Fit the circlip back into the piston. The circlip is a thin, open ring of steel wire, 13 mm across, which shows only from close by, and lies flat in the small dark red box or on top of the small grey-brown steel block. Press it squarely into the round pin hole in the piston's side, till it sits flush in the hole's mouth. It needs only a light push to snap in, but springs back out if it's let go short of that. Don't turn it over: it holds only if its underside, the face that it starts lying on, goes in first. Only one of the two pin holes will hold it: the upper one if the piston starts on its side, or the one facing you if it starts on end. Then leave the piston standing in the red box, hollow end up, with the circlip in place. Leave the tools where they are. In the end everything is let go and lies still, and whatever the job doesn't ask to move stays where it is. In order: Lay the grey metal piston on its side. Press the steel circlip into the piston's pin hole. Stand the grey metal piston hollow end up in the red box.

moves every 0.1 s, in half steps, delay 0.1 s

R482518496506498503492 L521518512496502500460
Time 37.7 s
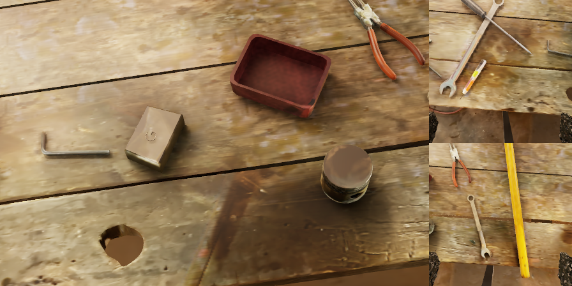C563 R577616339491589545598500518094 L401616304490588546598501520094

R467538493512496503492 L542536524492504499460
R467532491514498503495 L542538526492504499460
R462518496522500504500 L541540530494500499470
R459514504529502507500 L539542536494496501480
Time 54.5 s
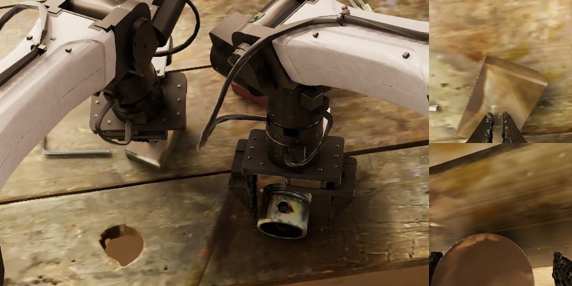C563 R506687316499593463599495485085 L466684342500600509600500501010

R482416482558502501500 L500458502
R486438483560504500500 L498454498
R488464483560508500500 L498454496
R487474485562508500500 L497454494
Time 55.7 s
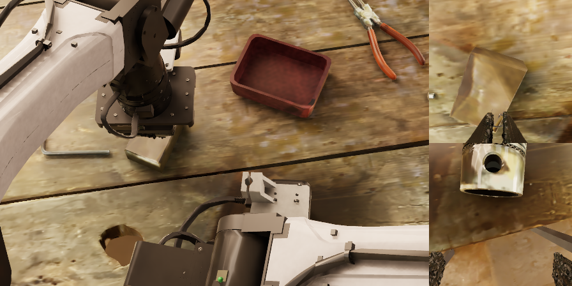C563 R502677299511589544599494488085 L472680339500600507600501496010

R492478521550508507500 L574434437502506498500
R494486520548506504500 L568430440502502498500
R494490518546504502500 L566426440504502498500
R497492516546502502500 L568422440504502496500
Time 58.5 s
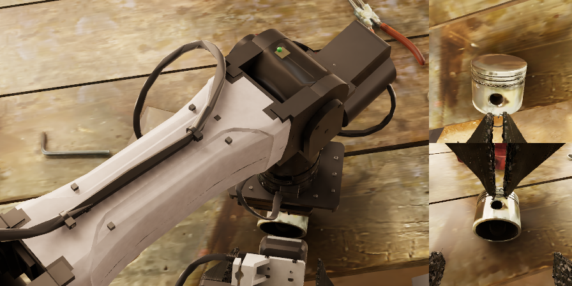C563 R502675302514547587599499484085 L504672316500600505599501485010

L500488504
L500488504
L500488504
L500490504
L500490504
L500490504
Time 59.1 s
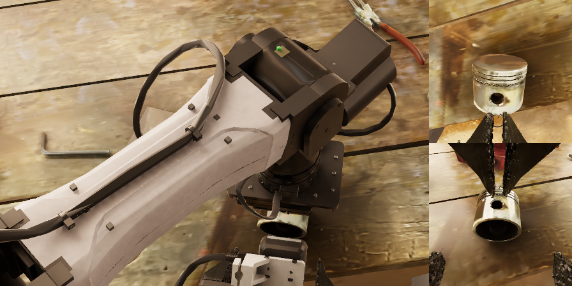C563 R502675302514547587599499484085 L504671316500600505599501485010

L500492502
hold
hold
hold
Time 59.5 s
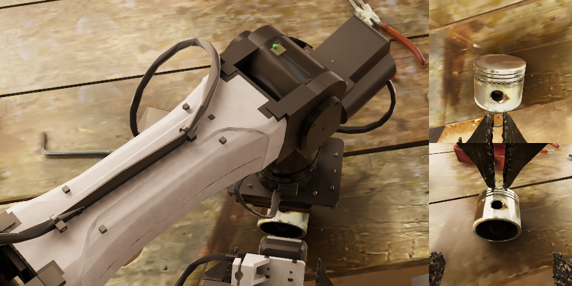C563 R502675302514547587599499484085 L504670316500600506599501485010

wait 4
L500512502
L500518502
L500522502
L500528502
L500532504
L501532506
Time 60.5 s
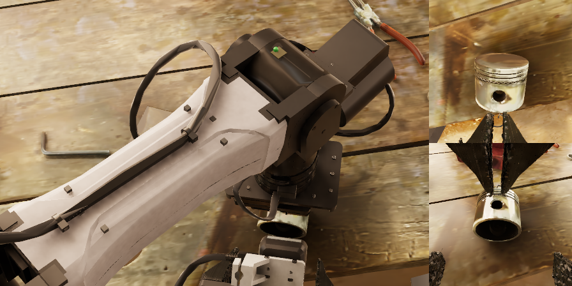C563 R502675302514547587599499484085 L504672315499600505599501485010

L501528506
L504524504
L502520504
L500518504
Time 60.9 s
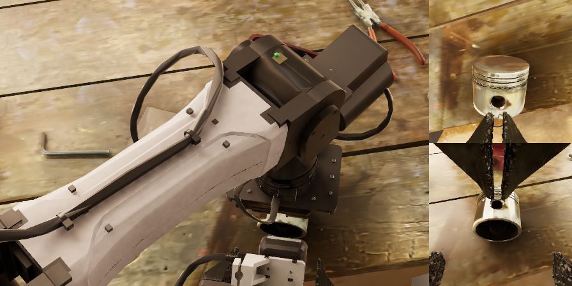C563 R502675302514547587599499484085 L504673316500600506599501485010

L500518502
L500518502
L500516502
L500510502
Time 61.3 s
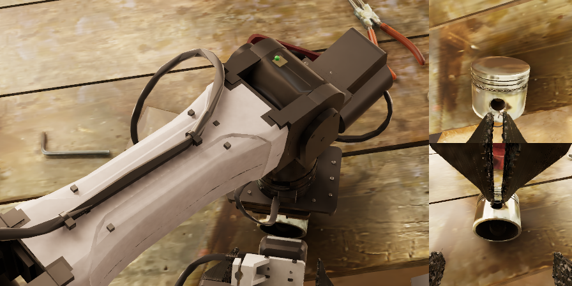C563 R502675302514547587599499484085 L504674316500600506599501485010

L500508502
L500506500
L500504500
L498504498
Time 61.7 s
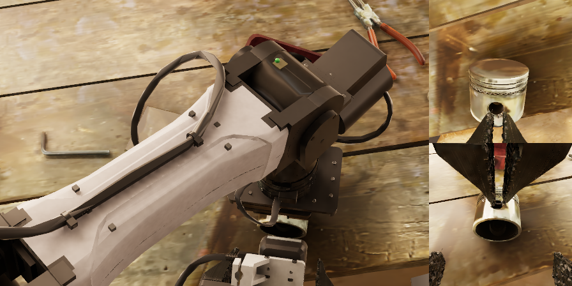C563 R502675302514547587599500484085 L504675316500600506599501485010

L498504498
L498504498
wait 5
L500504504
L497504506500498500500
L499504506
L499504506
L500504504
L500504504
L500504504
L500504504
L500504504
L500504504
L500504504
L500504504
L500504504
L500504502
hold
hold
hold
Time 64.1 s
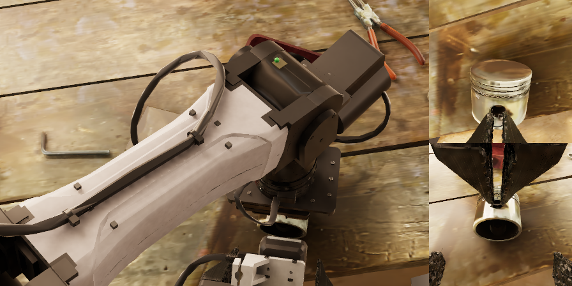C563 R502675302514547587599500484085 L504676316500600506599501485010

hold
L504500502
L504500504
L504506502
L504508502
L502510500500500500500
L500516498498500502500
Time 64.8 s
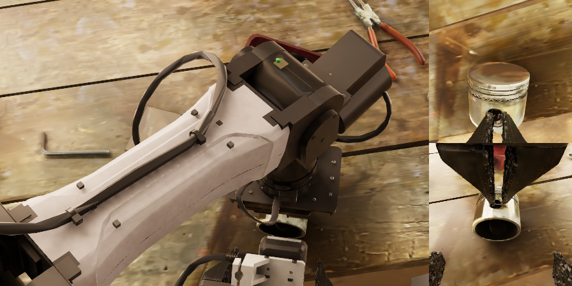C563 R502675302514547587599500484085 L505676317501600507599500485010

L496522496496500504500
L496524496495500506500
L497528494493500505500
L495534493493500507500
L495536493491500507500
L500500500500500500500
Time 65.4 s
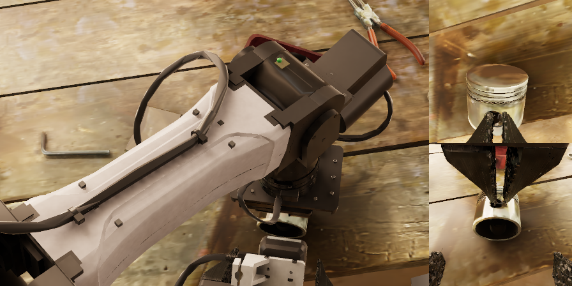C563 R502675302514547587599500484085 L505676317501600507599500485010

L500500500
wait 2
L498494498500500500500
L500486498502500498500
L496486498
L492488497
L492488495
L492488495
L492488495
L492488495
L492488495
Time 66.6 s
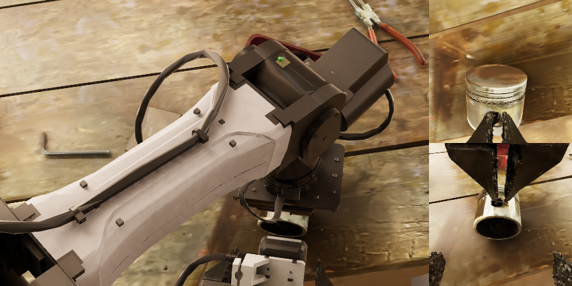C563 R502675302514547587599500484085 L505676317501600507599500485010

L492488495
L494490497
L498490498
L500490498
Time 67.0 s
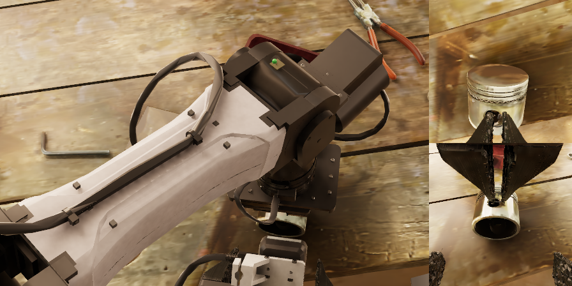C563 R502675302514547587599500484085 L504676317501600508599500486010

L502490498
L502490498
L502492498
L502494498
L502496498
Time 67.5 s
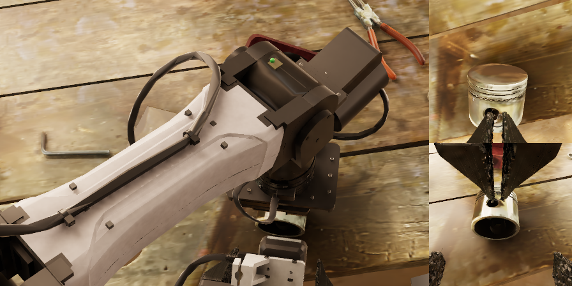C563 R502675302514547587599500484085 L504675317502600508599499486010

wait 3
L498500498497500494500
L494500497493502487500
L494500497492504481500
L496500502492504477500
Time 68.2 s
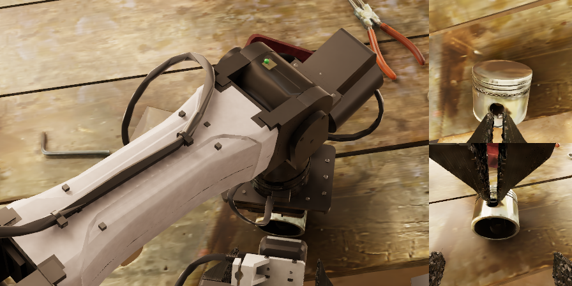C563 R502675302514547587599500484085 L502675316503600506599498486010

L506502505496504480500
L514502503498506484500
L518502504499506488500
L516502501499504490500
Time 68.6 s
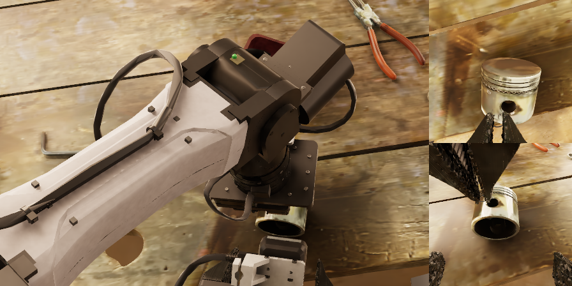C563 R502675302514547587599500484085 L501675317508600505599492486010

L512504501499504492500
L512504501499504494500
L508502501499502494500
L506500503
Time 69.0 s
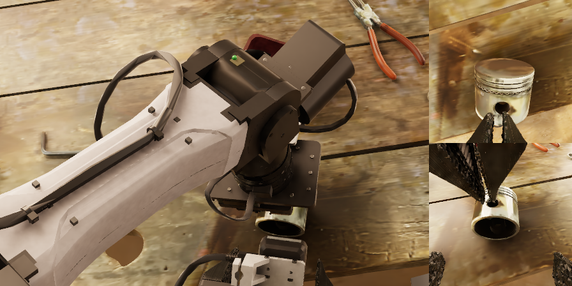C563 R502675302514547587599500484085 L502675317511599504598490485010

hold
hold
hold
hold
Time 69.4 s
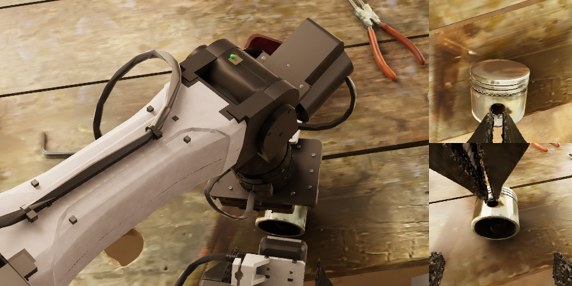C563 R502675302514547587599500484085 L503675317512599504598488485010

hold
L500504500
L500506500
L500510500498500502500
L500514498
L498520498496500504500
L498526498493500505500
L496528498493500505500
L496532496493500507500
L496538496491500507500
L496540496491500507500
L497546494491500509500
L495550493489500509500
L495552493489500511500
L495554493489500511500
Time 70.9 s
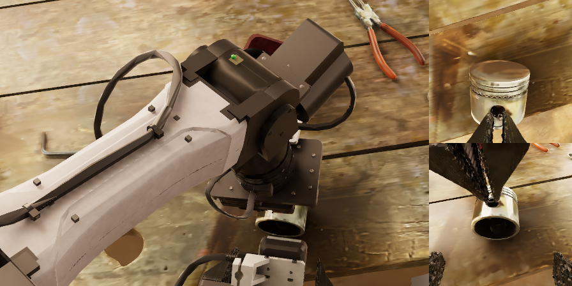C563 R502675302514547587599500484086 L503676317512599503598489485010

L495554493489500511500
L495554493489500511500
L495554493489500511500
L493552493489500511500
L493552493489500511500
L500500500500500500500
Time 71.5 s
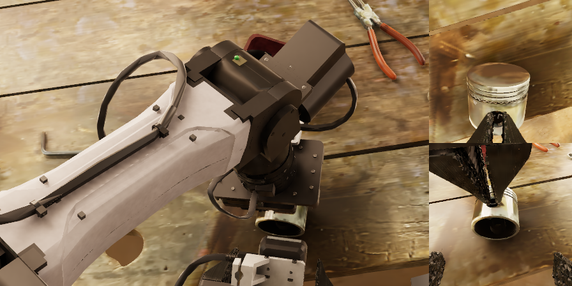C563 R502675302514547587599500484086 L503677317512599503598488485010

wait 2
L498502498
L498508498
L498514496498500502500
L496520496496500504500
L497526494493500505500
L495528493493500505500
L495534493493500505500
L493540491491500507500
L493542491491500507500
L491548489489500509500
L491552489489500511500
L489554487489500511500
L489554489489500511500
L489554489489500511500
L489554487489500511500
L489554489489500511500
L489554489489500511500
L489554489489500511500
L489554489489500511500
L489554489489500511500
L487564485487500513500
L486574483485500515500
L486574483485500515500
L484578480482500516500
L482584480482500518500
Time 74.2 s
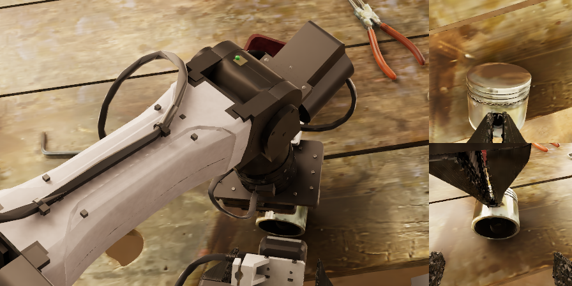C563 R502675302514547587599500484086 L503677317513599502598488485010

L480588478480500518500
L480594476480500520500
L478600474480500520500
L477604472478500522500
L475608470478500522500
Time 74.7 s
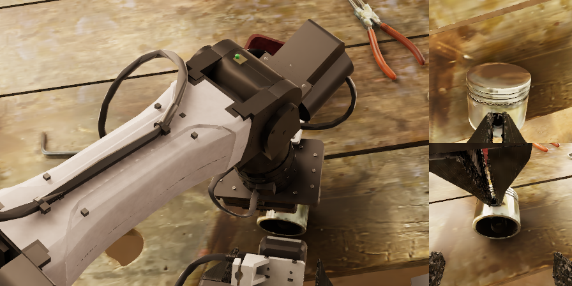C563 R502675302514547587599500484086 L504677318513599502598487485010

L475608470478500524500
L475608470478500524500
L475606470478500522500
L473606469478500522500
L473606469478500524500
L473608469478500524500
L473608469478500524500
L473606469478500524500
L480580476482500516500
L487554485489500511500
L493528491493500505510
L498504500500500502510
L498504500500500502507
L498506500
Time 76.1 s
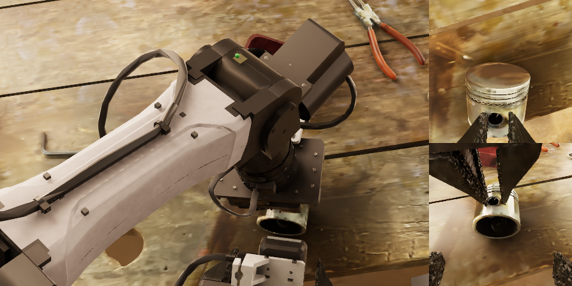C563 R502675302514547587599500484086 L504677318513599502598487485019

L500484502504500498500
L502460504509500495500
L502462504509500495500
L502464504509500495500
L502468504506500497500
L500476502506500497500
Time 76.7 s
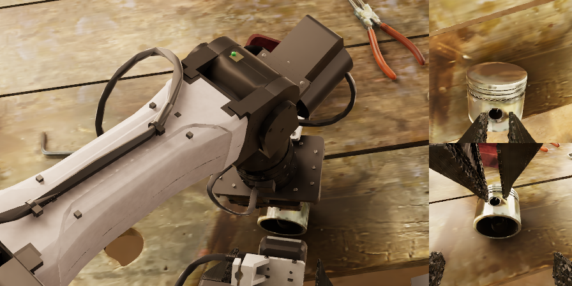C563 R502675302514547587599500484086 L504675318515599503598486485019

L500478502
L500478502
L500480502
L500490500
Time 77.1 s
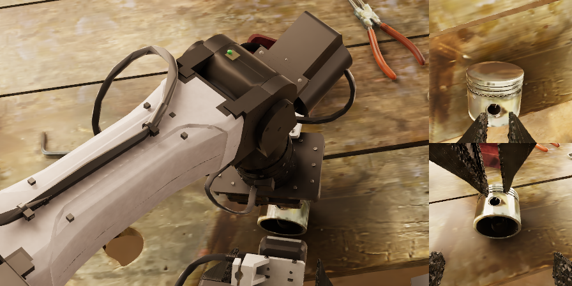C563 R502675302514547587599500484086 L504672318516598505598485485019

hold
hold
hold
hold
